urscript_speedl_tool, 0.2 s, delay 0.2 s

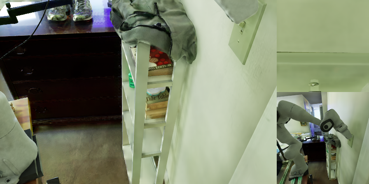R 174 187 435, 57 82 3, 9 -2 -100, 0. Camera 622, 0 66 75, 100 0 0

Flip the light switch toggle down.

speedl(in_tool([0.001, 0.001, 0.002, 0.01, -0.03, -0.01]), a=5)
rq_move(255)
